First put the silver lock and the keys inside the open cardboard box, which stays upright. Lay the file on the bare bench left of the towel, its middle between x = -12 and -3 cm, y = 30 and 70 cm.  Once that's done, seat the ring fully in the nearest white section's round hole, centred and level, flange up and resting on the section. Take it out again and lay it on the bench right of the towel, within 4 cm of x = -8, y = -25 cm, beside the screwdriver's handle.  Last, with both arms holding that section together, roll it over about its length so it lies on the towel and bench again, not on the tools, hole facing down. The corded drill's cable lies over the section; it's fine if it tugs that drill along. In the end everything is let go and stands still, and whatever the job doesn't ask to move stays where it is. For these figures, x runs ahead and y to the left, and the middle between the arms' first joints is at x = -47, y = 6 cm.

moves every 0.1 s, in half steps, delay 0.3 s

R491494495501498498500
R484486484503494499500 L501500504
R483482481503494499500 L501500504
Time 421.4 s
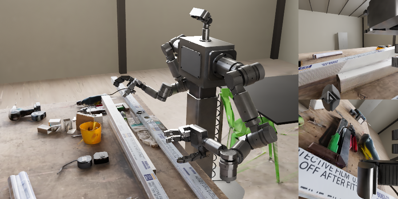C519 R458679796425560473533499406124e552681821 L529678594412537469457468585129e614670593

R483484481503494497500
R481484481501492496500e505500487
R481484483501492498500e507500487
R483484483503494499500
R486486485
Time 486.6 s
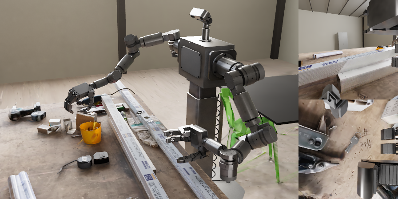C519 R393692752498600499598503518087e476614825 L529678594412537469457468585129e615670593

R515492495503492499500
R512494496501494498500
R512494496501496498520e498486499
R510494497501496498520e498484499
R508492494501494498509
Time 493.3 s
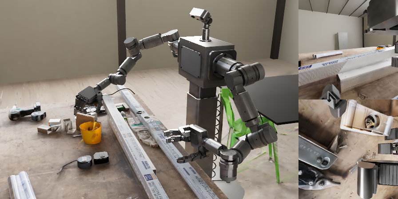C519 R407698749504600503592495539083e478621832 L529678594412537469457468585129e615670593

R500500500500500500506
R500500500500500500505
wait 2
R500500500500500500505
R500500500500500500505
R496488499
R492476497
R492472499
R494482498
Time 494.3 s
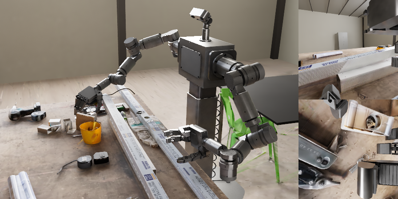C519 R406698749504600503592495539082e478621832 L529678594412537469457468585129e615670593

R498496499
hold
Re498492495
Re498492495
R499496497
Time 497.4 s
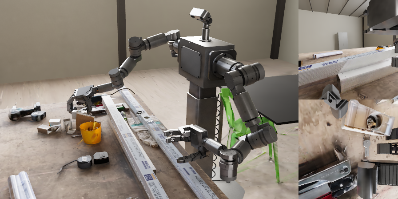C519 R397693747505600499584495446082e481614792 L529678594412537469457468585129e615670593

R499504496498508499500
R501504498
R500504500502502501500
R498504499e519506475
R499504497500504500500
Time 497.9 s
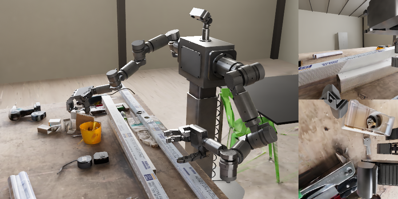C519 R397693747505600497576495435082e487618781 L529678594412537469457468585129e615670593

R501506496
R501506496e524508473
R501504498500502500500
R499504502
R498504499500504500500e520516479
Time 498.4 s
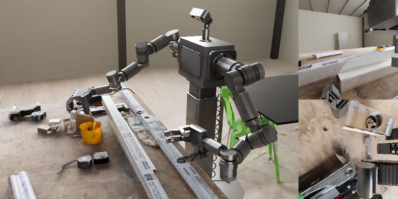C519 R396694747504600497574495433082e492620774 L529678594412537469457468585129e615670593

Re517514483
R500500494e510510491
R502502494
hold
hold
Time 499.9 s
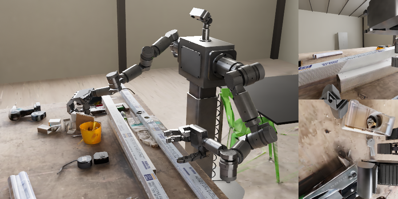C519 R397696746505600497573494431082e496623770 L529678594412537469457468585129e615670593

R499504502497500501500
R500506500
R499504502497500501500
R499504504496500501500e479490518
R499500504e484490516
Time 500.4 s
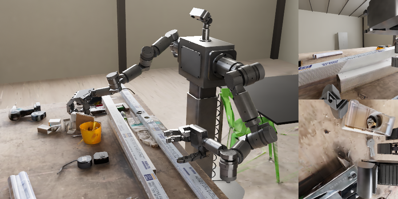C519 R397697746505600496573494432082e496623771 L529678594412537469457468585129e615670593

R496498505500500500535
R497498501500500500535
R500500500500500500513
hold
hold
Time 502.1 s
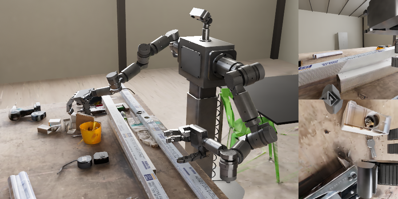C519 R397696746504600494573493432109e491620775 L529678594412537469457468585129e615670593

R492482512501488504487
R486490521499476508487
R488494523502482507500
R488502521502482507486
R487512519500478506485
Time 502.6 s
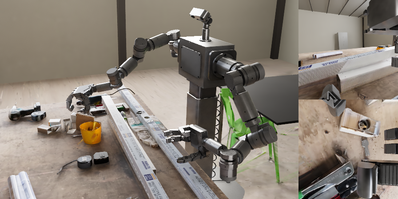C519 R396690747503600493577494437095e485612783 L529678594412537469457468585129e615670593

R485514524502478507507
R486514521502480507487
R488518521502480507486
R488518523500480506506
R489516519501482504500
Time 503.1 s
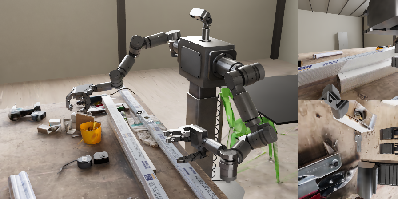C519 R392691752497600493588499452070e479608794 L529678594412537469457468585129e615670593

R489516519502486505486
R490518518502488505485
R490518518501488504506
R490516518501488504500
R490514516501490503500
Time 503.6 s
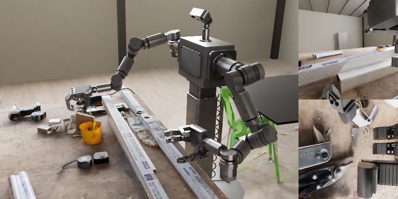C519 R389694757492599492594505467046e477610800 L529678594412537469457468585129e615670593

R491514514501490503500
R494510511501492503500
R495510509501494503485
R493508508499494502485
R495510509499494502508
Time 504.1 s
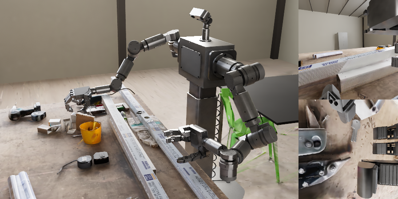C519 R386698760490599491597508476048e476615804 L529678594412537469457468585129e615670593

R495508509501494503500
R497508508
R497506508502496501500
R496506505500494500500
R495506507
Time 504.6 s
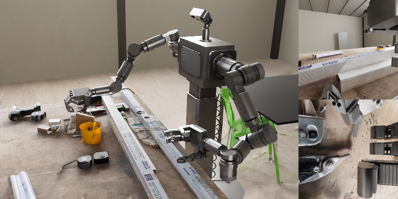C519 R385700762488599490598510481032e476618806 L529678594412537469457468585129e615670593

R498506506501498503500
R497504503499496502500
R497504503
R498504506
R499504504501498503500
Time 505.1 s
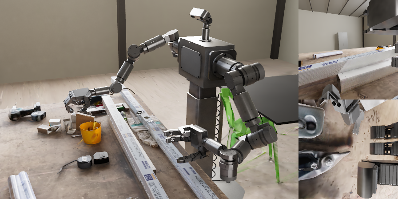C519 R384702764488599490598510485032e476620806 L529678594412537469457468585129e615670593

R499504504
R499504504500498500500
R497502501
R497502503500496500500
R499504504e502510513
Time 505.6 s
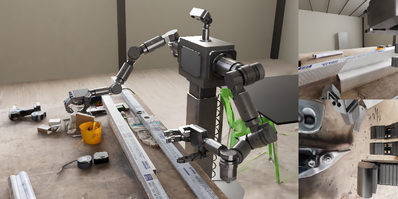C519 R384703765487599490598511486032e477621807 L529678594412537469457468585129e615670593

R499504504
R497502503499498502500
R497502503
R499504502
hold
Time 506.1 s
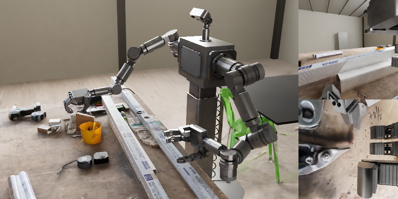C519 R383703765487599490599512489032e477623809 L529678594412537469457468585129e615670593

hold
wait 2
R500504500501498503500
R500510500
R499512502
R500510500501500503496
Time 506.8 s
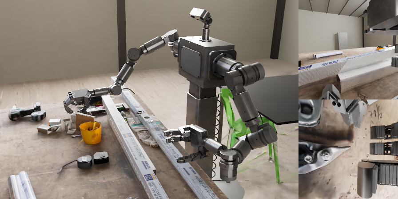C519 R382704766486598489599513489032e477625809 L529678594412537469457468585129e615670593

R500510500
R500510500501498503500
R500508500
R503508499
R500506500
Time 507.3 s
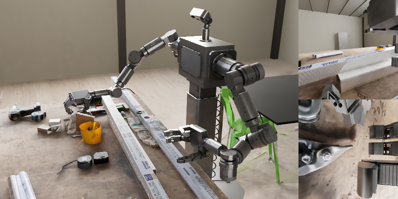C519 R382706767484598490598515490027e479629808 L529678594412537469457468585129e615670593

R500504500
R500504500
R500504500
R500506500
R501506498499500502496
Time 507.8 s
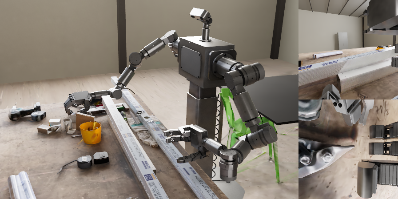C519 R382708767484598490598516491027e480631807 L529678594412537469457468585129e615670593

R503506499
R502506501e504508508
R500504500
R500504500501500498496
R500504500
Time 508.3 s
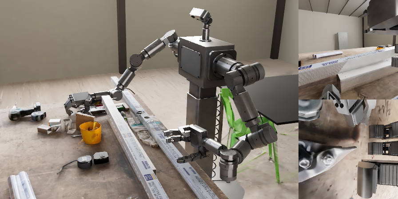C519 R382709766483598490598516491022e481633806 L529678594412537469457468585129e615670593

R500506500
R500506500
R500504500
hold
hold
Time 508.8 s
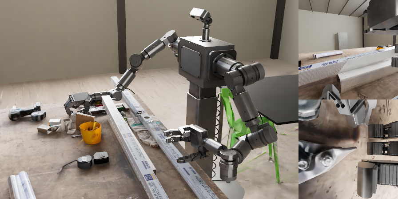C519 R382709766483598489598516491018e482635806 L529678594412537469457468585129e615670593

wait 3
R503500499
R501500498
R501500496
R501500496
R502498494
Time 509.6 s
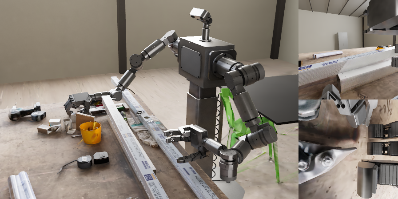C519 R382710766483598490598516491017e482635806 L529678594412537469457468585129e615670593

R502498494
R499500496
R501502498
R503504499
R501504498
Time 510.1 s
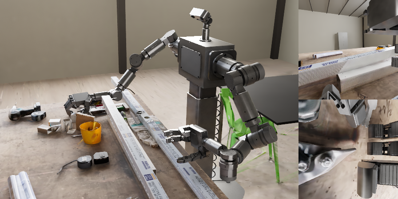C519 R382709766483598491598516491017e482635806 L529678594412537469457468585129e615670593

R500502500500500500494
R500502500500500500494
hold
hold
hold
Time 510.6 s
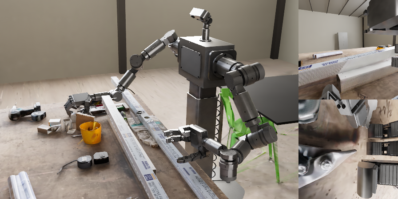C519 R382710765483598490598516490013e482636805 L529678594412537469457468585129e615670593

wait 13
R501498498
R501494498
R501492498
R500492500
R500494500
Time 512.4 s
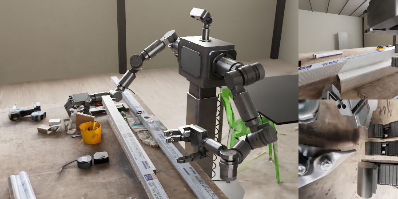C519 R382710765483598490598516491012e482636805 L529678594412537469457468585129e615670593

hold
hold
hold
R499498502
R499500504
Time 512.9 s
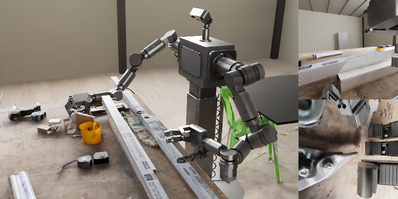C519 R383710765484598490598515491012e481634806 L529678594412537469457468585129e615670593

R498498506
R500498506
R500498506
R501498504
R499498504
R499498504
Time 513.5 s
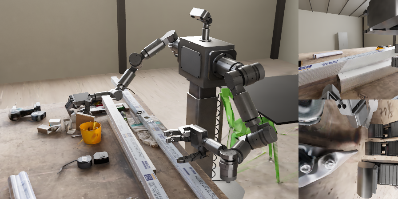C519 R383710766484598490598515491012e481634807 L529678594412537469457468585129e615670593

R500498506
R500498506
R499498504
R499498504
R501498504
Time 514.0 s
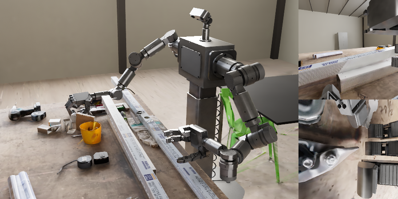C519 R383709767484598490598515491012e481633808 L529678594412537469457468585129e615670593

R501498504
R499498504
R499498504
hold
Re503504510
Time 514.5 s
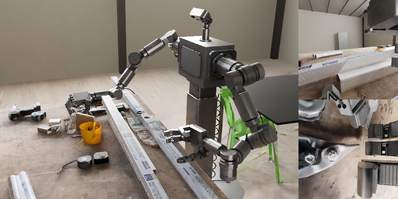C519 R383709768484598490598515491012e480632809 L529678594412537469457468585129e615670593

Re503506510
hold
hold
hold
hold
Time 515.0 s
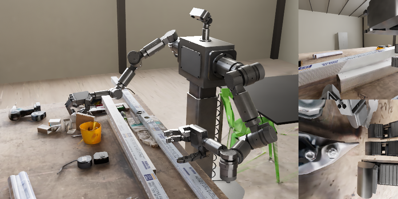C519 R383709769484598490598515491012e480632810 L529678594412537469457468585129e615670593

hold
hold
hold
hold
R499492502
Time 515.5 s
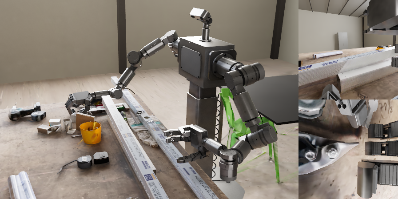C519 R383709769484598490598515491012e480632811 L529678594412537469457468585129e615670593

R499482504
R499478504
R499478504
R499478504
R499478504
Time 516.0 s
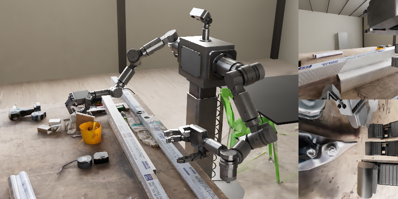C519 R383707769484598490598515492012e479629812 L529678594412537469457468585129e615670593

R499488502
R499496502
hold
hold
hold
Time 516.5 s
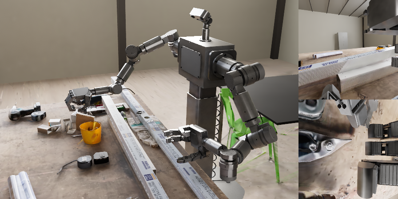C519 R383702770484598490598515491012e477624815 L529678594412537469457468585129e615670593

R500488500
R500476500
R498470499
R500482500
R500482500
R500476500
R498470499
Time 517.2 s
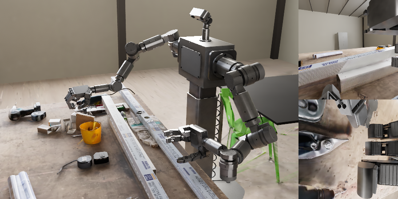C519 R383698769484598490598515491012e476620817 L529678594412537469457468585129e615670593

R500480500
R503482492
R507480486503502499500
R508476484
R505482485
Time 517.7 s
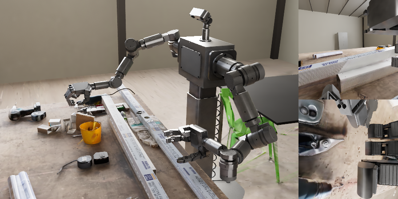C519 R383692769484598490598515491012e475615819 L529678594412537469457468585129e615670593

R508490482503500499500
R510494478505502498500
R512494472
R514496473503502499500
R508498482
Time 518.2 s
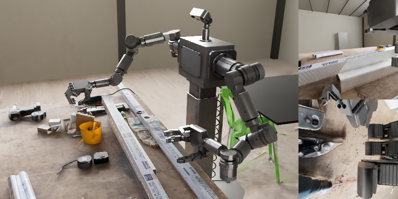C519 R385689766485599494598515490012e474610819 L529678594412537469457468585129e615670593

R508498482501502498500
R512498479503502497500
R512496472503502497500
R512498472503502497500
R509500480
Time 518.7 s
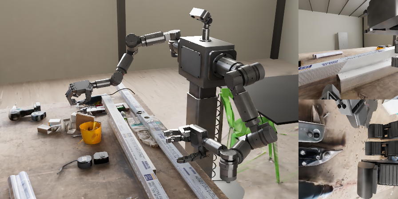C519 R387688760486599497598513489012e474608815 L529678594412537469457468585129e615670593

R509498480503500499500
R512498477
R514498473503502499500
R514500473503502497500
R509498480
